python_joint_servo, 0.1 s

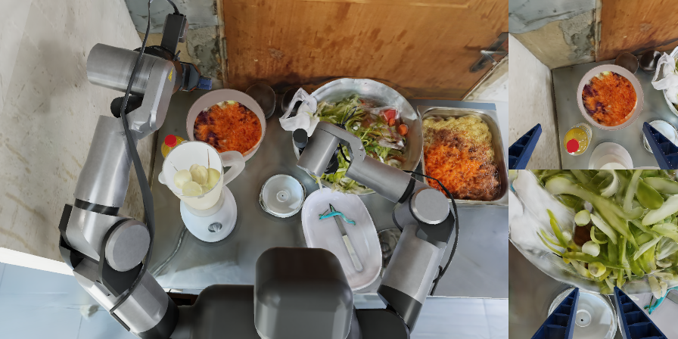R joints -91 -50 70 -90 -74 91 8, 468 -139 171, 25 -14 -96, -57 -82 -3, 36. L joints 23 164 39 -54 -31 -72 -93, 535 220 517, 57 -7 -82, -15 -99 -2, 101. Camera 47 52 1261, 34 0 -94, 3 -100 1
right.servo_j([-1.588, -0.866, 1.220, -1.572, -1.299, 1.583, 0.135])
right.gripper.move(0.036)
left.servo_j([0.405, 2.860, 0.679, -0.948, -0.545, -1.250, -1.627])
left.gripper.move(0.101)

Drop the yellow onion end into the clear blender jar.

right.servo_j([-1.584, -0.866, 1.223, -1.573, -1.298, 1.581, 0.139])
